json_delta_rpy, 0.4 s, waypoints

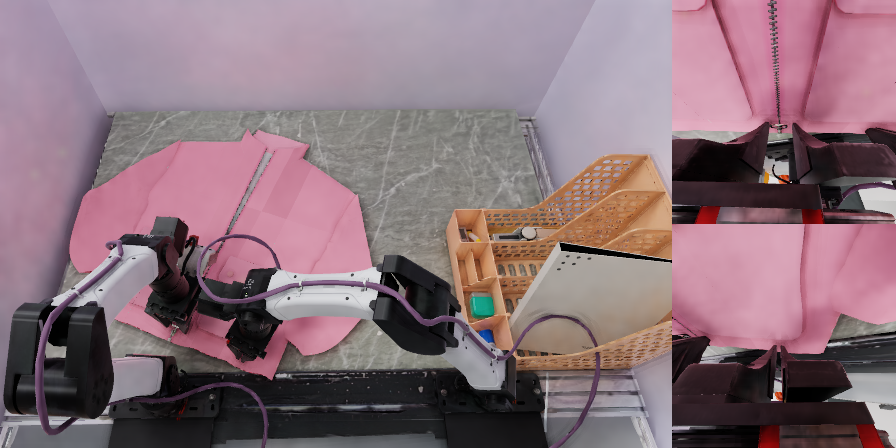R 80 165 28, 6 17 -98, -44 -88 -18, 7. L 143 303 28, 1 0 -100, -34 -94 0, 37. Camera -177 8 937, 52 -3 -86, -2 -100 2

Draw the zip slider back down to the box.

{"right": {"position": {"x": 0.9, "y": -10.2, "z": -28.2}, "rotation": {"roll": -3.5, "pitch": 0.1, "yaw": -0.1}, "grip": 0.00}, "left": {"position": {"x": -2.6, "y": 1.1, "z": -2.0}, "rotation": {"roll": 0.1, "pitch": 1.3, "yaw": 0.0}, "grip": 0.00}}
